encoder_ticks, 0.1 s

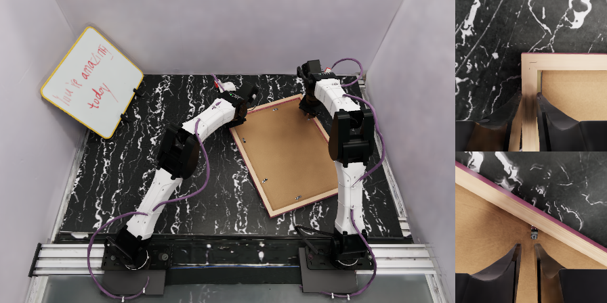R joints 6 137 117 -50 18 42, 529 -282 45, 37 -28 -89, -63 -78 -2, 15. L joints -36 149 133 -51 -29 -50, 497 23 27, 56 20 -80, 36 -93 2, 15. Camera -189 33 957, 51 0 -86, 0 -100 0
2119,3606,3376,1481,2248,2531,15,1644,3744,3564,1467,1715,1483,15

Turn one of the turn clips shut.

2116,3638,3408,1451,2275,2618,16,1645,3754,3582,1450,1720,1486,0
